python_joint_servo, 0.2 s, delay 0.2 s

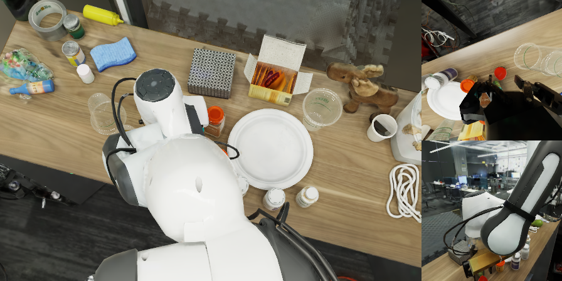R joints 11 34 11 -120 -15 152 53, 526 232 76, -2 0 -100, 35 94 0, 61. Camera 259 62 1082, 28 8 -96, 26 -97 0
arm.servo_j([0.194, 0.592, 0.199, -2.090, -0.261, 2.649, 0.924])
arm.gripper.move(0.061)

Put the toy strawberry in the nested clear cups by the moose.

arm.servo_j([0.213, 0.653, 0.169, -2.068, -0.286, 2.693, 0.935])
arm.gripper.move(0.062)
